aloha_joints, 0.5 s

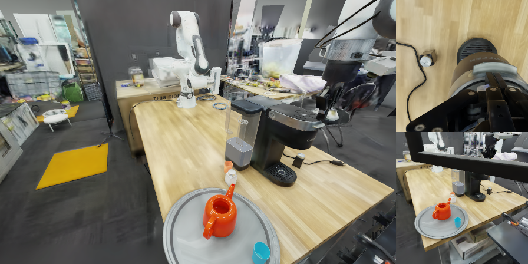R joints 4 -14 8 -137 1 122 4, 443 97 320, -1 -2 -100, -10 100 -2, 3. Camera 204 675 531, 77 -40 -50, -45 -89 1
[0.076, -0.248, 0.140, -2.395, 0.025, 2.138, 0.072, 0.04]

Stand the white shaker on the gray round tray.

[0.157, -0.377, 0.335, -2.564, 0.068, 2.349, 0.424, 0.83]
